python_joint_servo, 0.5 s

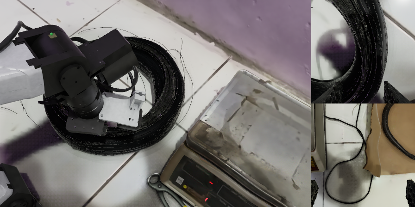R joints -14 76 100 -84 -6 -11, 275 -356 324, 50 0 -87, -1 -100 0, 94. L joints -11 75 60 -69 -6 43, 229 287 136, 12 8 -99, -80 -58 -15, 46. Camera 96 6 700, 37 34 -87, 67 -74 0
right.servo_j([-0.238, 1.331, 1.745, -1.468, -0.109, -0.200])
right.gripper.move(0.094)
left.servo_j([-0.189, 1.301, 1.053, -1.208, -0.103, 0.750])
left.gripper.move(0.046)

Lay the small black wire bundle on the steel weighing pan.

left.servo_j([-0.182, 1.322, 1.001, -1.152, -0.108, 0.766])
left.gripper.move(0.045)
